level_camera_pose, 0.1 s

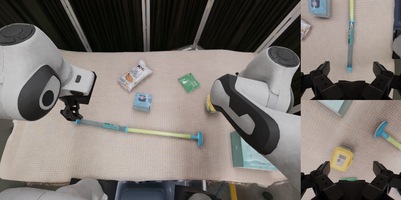R 310 647 248, 1 100 3, -88 2 -48, 85. L -237 558 208, 1 100 -4, -13 -4 -99, 85. Camera 848, 0 93 38, 100 0 0
R578662312501600503412502452085 L441640302501600496487496401085

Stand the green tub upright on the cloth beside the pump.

R582674321500600500401500484085
